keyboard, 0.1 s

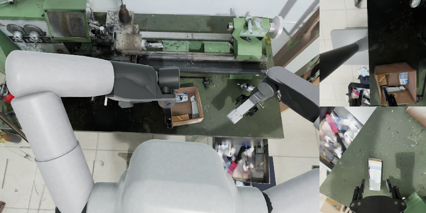R 361 917 293, 0 100 0, -61 0 80, 55. L 37 809 221, 11 99 -13, 2 13 99, 54. Camera 971, 0 95 31, 100 0 0

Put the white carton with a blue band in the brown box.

L> a18 r10 s21 k1 e1
